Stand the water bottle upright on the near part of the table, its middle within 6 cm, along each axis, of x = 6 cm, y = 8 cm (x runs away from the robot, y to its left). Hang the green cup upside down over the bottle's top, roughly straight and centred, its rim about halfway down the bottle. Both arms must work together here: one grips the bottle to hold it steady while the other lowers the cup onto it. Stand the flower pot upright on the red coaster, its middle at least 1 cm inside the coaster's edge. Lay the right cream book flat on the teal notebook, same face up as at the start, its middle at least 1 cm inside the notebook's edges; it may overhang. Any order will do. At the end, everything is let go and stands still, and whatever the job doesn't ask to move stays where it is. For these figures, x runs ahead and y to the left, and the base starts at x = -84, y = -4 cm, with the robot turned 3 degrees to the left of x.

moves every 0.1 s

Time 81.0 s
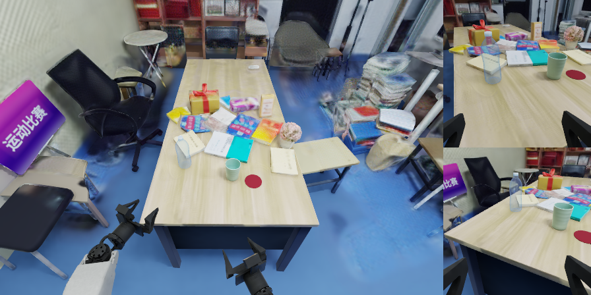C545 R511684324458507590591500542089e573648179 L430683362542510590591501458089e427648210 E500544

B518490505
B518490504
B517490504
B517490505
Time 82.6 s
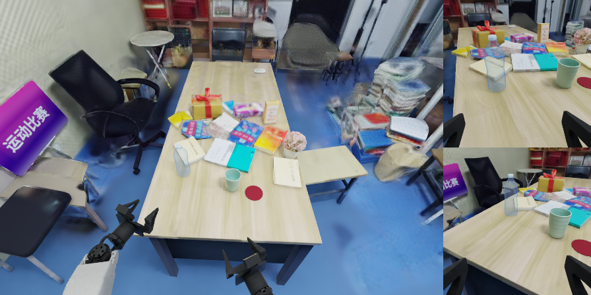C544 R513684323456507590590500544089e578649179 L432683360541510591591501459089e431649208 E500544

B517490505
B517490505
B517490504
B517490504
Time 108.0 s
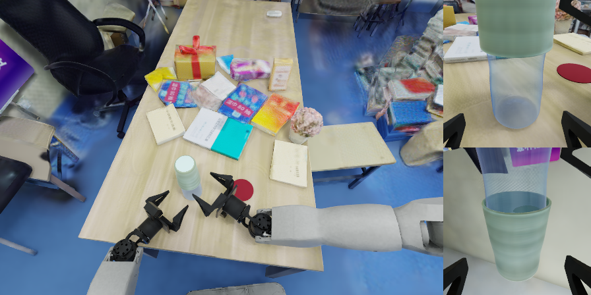C557 R484664321420495559441496420089e624619271 L463686318559512580580501440089e436644172 E495556

R521497486486499510500e522503476 L468472474493496504500
R520497492482500512500e520505474 L468469474493496505500
R522501495478502513500 L470471475494497505500
R524505504475503513500 L479479479495498504500
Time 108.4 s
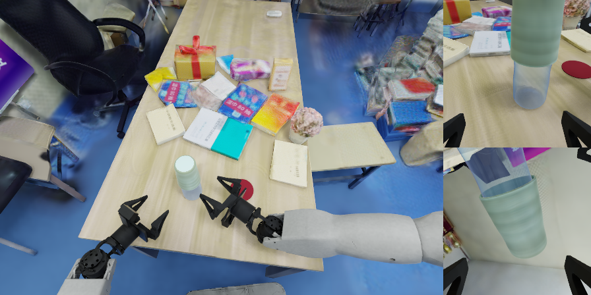C557 R491661318420498560445461426089e632620263 L448672308553524582584501446089e427635158 E495556

R523502515474505514500 L485485483496498503500
R523498521474507515500e513503481 L492493491
R522497521474507516500e511505480 L499499496
R522505515471507516500 L501503499
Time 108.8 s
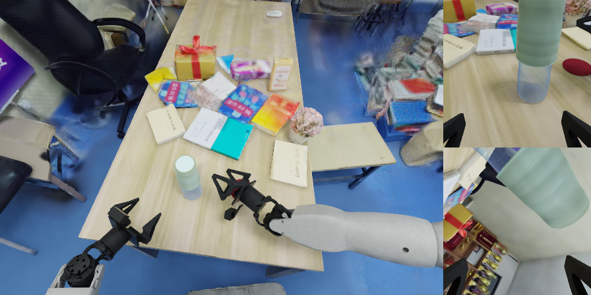C557 R499657328426501567451430448089e636619259 L445668305551527582585502447089e425632154 E495556

R522510512471507516500 L500503500
R521505515474509516500 L500503500
R521503517475511516500 L500502500
R519506514475511517500
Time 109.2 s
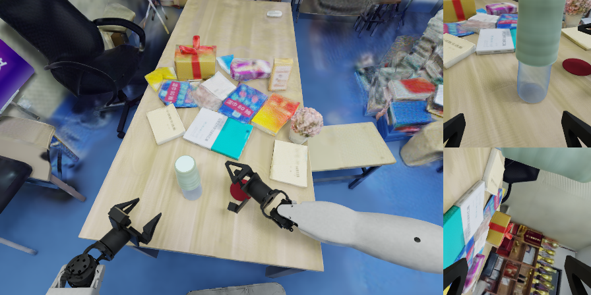C557 R508659336434515574470405492089e638620253 L445668305551527582585501447089e425632154 E495556

R519508512475512517500
R519512511475514516500
R518511511476515516500
R517512510477516516500
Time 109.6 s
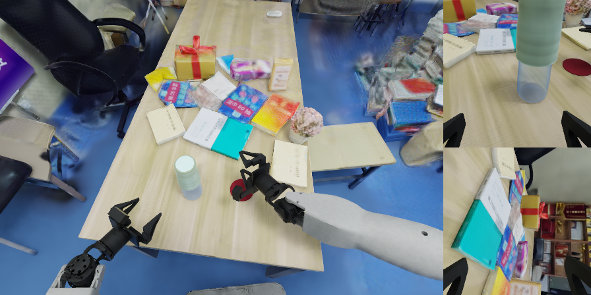C557 R517662343446527580496405529089e638623247 L445668305551527582585502447089e425632154 E495556

R515514508478517516500
R513515506478519516500e484523477 L500502500
R512517506479520516500e480526476 L500502500
R511518504480521517500 L500502500
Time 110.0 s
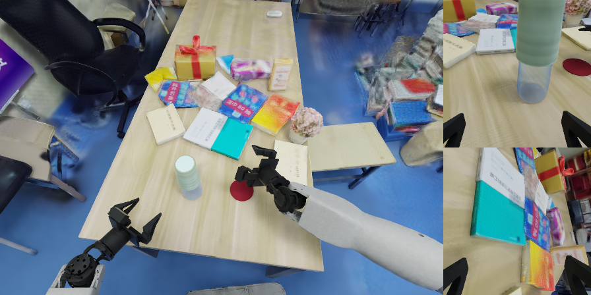C557 R525666349461540583529420552089e632630239 L445668305551527582585502447089e425632154 E495556

R511519503480521517500
R511520503481522516500 L500502500
R512519505482523516500
R510519504483523517500 L500502500
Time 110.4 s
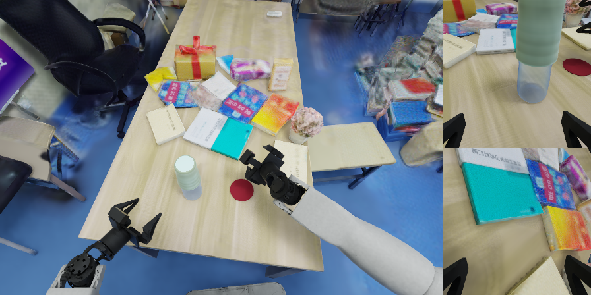C557 R532671352477554581563445555089e620640231 L445668305551527582585502447089e425632154 E495556

R508520503484524517500
R508521503484525517500
R508520504484526518500e433527477
R511519506485529519500e424524479 L500502500
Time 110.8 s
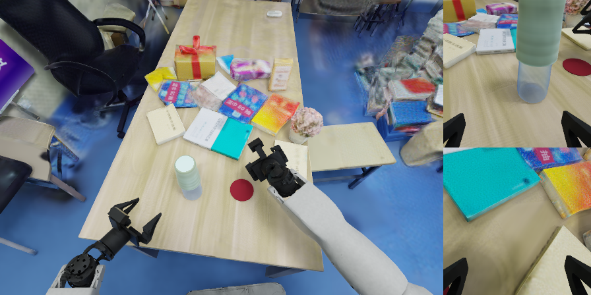C557 R537676355488563577584465542089e604648224 L445668305551527582585502447089e425632154 E495556

R512520507484531520500e415521482
R512522506484533520500e409517486
R512523506484534521500e408512491
R510522505485532519500e418507496
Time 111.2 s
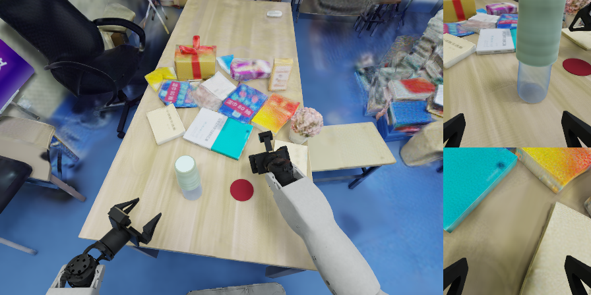C557 R542679358498570571597484518089e584652220 L445668305551527582585502447089e425632154 E495556

R508521503487529518500e427504500
R502516501490520513500e448502501
R497510499494511508500e469501501
R493504499498502503500
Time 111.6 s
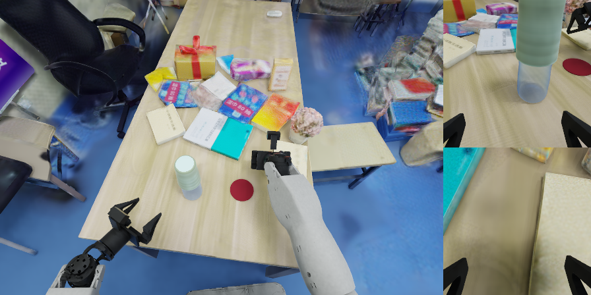C557 R545685358505579561600500492089e566653220 L445668305551527582585502447089e425632154 E495556

R497501500 L500502500
R502501501
R503501501
R502501501
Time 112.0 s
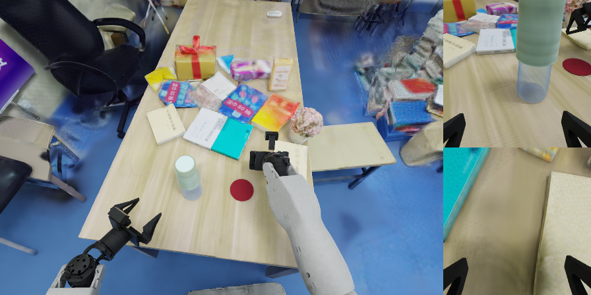C557 R544685358504579561600500494089e566653220 L445668305551527582585502447089e425632154 E495556

R502501501
hold
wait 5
R499511501501501500460
R499520501501501500460
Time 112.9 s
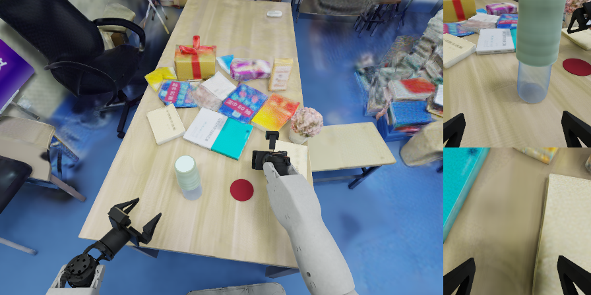C557 R544686359504578562600500493065e567653220 L445668305551527582585502447089e425632154 E495556

R499526500500501500460e516502503
R500527499500500500460e520502504
R502524501500500499462
R505522502500501499478
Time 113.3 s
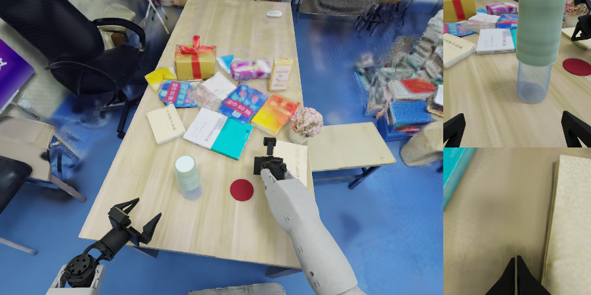C557 R544695359504578562600500493001e572653221 L445668305551527582585502447089e425632154 E495556

R504517498
R507512495e519502499
R512508492e524501496
R518505491
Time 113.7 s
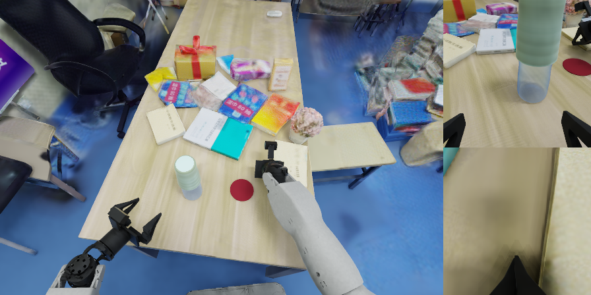C557 R545699357503579561600501493000e576653221 L445668305551527582585502447089e425632154 E495556

R523503488 L500502500
R523504484
R525506482e531499484
R529507481e534498485
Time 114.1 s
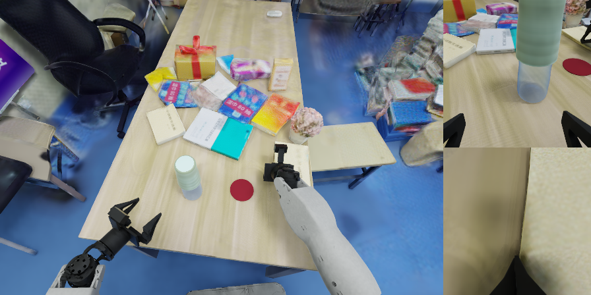C557 R553697353502578563600503493000e585652216 L445668305551527582585501447089e425632154 E495556

R533507483
R532507483
R524508484
R519508486e525496491 L500502500
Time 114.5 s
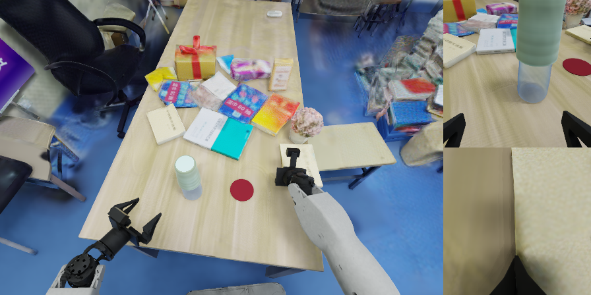C557 R563696349503577564600503493000e594651211 L445668305551527582585501447089e425632154 E495556

R512509490e519497496
R510508494
R503497496
R499485498
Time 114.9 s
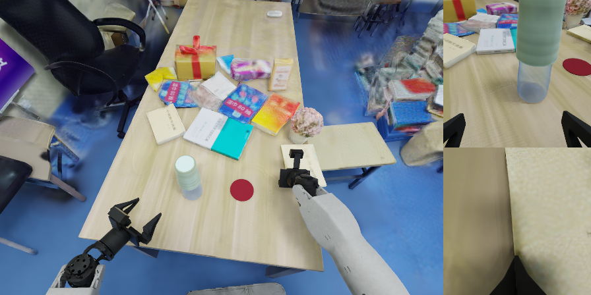C557 R566695347505578562600500493000e598650211 L445668305551527582585501447089e425632154 E495556

R495477500
R490474503e501502506
R491487501e503501505
R495496502 L500502500
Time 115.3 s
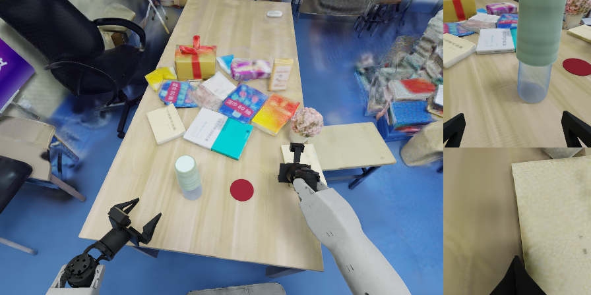C557 R563687348504578563600501492000e597650212 L445668305551527582585501447089e425632154 E495556

hold
R500504499 L500502500
R500504498
R500504498 L500502500
R501503499
R500503499
R500503499
R500503499 L500502500
R500502500
R500502500
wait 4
R500502500
hold
hold
hold
R508500496504502504540
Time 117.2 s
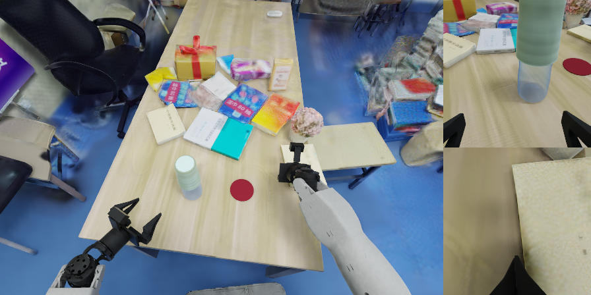C557 R563687348504578563600502492004e598650211 L445668305551527582585501447089e425632154 E495556

R516499492508504508540
R530500483512507514540
R534500479513507518531
R525503481508505512517e520491466
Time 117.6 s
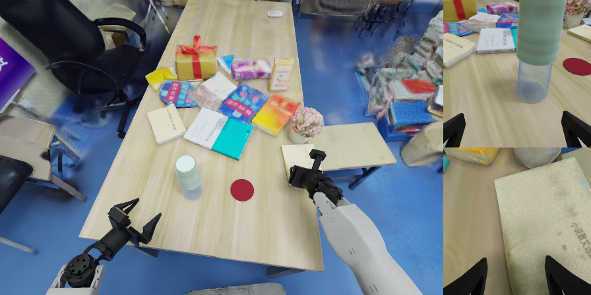C557 R574685343496566575596522485056e605647199 L445668305551527582585501447089e425632154 E495556

R525505479507504514507e517490466
R516500487507502513500
R531499483509504516500
R520503485506502513500
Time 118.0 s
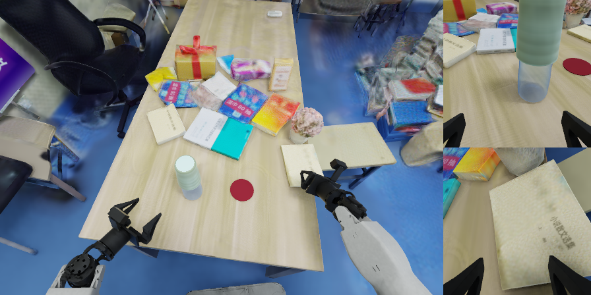C557 R580683339486556582590542487059e609643189 L445668305551527582585501447089e425632154 E495556

R532506479507503519500
R540505475509502527500
R548506472508502529500
R544514471504500528500
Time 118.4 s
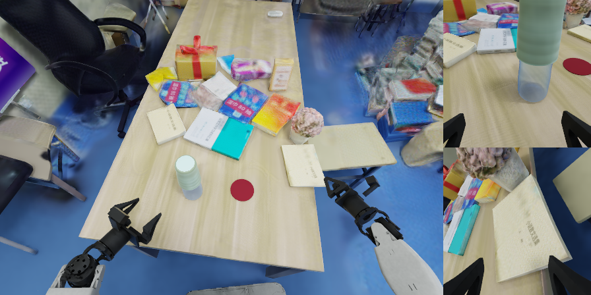C557 R598683330470535589566575493059e612638177 L445668305551527582585501447089e425632154 E495556

R528519479503497529500e498500493
R521522486502497529500e495506505
R514529494501496530500
R505533499501494531500
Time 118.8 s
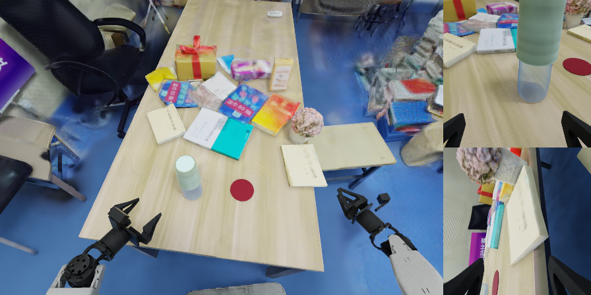C557 R605689324455517588534594499059e613638178 L445668305551527582585501447089e425632154 E495556

R501533503499494526500
R502526506499494521500
R498513511500496513500 L500502499
R497506517500498506500
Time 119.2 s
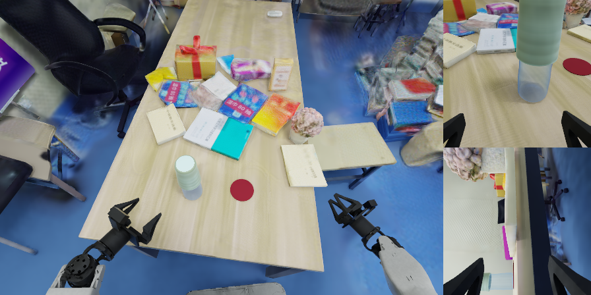C557 R604701325444503583502600498059e612642190 L445668305551527582585501447089e425632154 E495556

R487500524501499503500
R481500529
R482498529e496507521
R483498524e497506518
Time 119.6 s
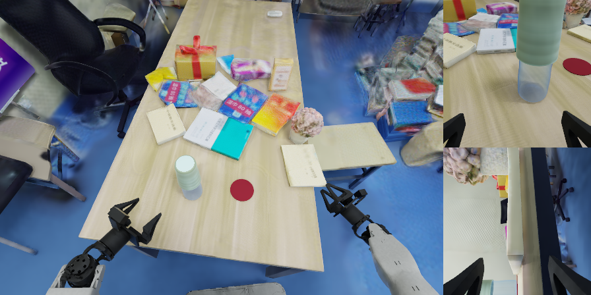C557 R597700335443500582500600499059e611644198 L445668305551527582585501447089e425632154 E495556

R488500518
R493501516
R495502510 L500502500
R498499506
